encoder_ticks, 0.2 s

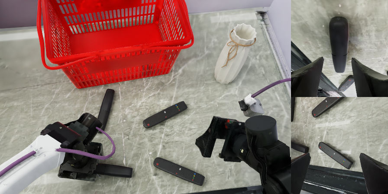R joints 22 50 43 -37 -3 31, 224 -184 171, 65 33 -69, 3 -91 -41, 92. L joints -32 86 49 -55 0 -114, 186 147 49, -2 1 -100, 99 -15 -2, 56. Camera 14 0 870, 44 0 -90, -1 -100 0
2303,2616,2536,1630,2012,2402,92,1686,3029,2610,1426,2053,756,56

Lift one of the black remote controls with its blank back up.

2303,2616,2536,1630,2012,2402,92,1685,3057,2576,1494,2054,755,56
